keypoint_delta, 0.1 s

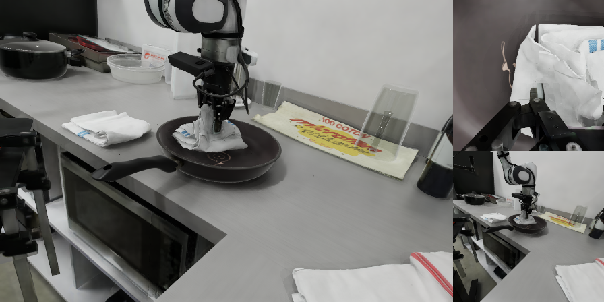R 0 267 691, 1 100 1, -61 0 80, 42. Camera 343, 6 43 90, 99 -14 0

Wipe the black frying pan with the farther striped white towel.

R503509508472499528521499465
